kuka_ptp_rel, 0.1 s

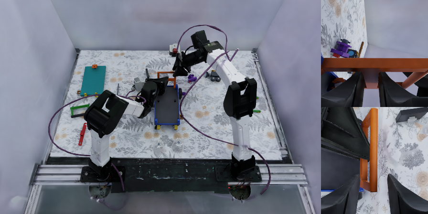R joints 20 128 123 -54 -50 -59, 458 -27 169, 6 83 -56, 99 0 10, 32. L joints -35 112 52 47 -18 -98, 450 18 116, 94 -26 -23, 24 0 97, 14. Camera -194 36 937, 50 1 -86, 0 -100 -1

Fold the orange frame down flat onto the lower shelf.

R: PTP_REL {A1 0.06, A2 -0.11, A3 -0.19, A4 0.09, A5 0.07, A6 0.02}
R: GRIP(31.6)
L: GRIP(0.0)
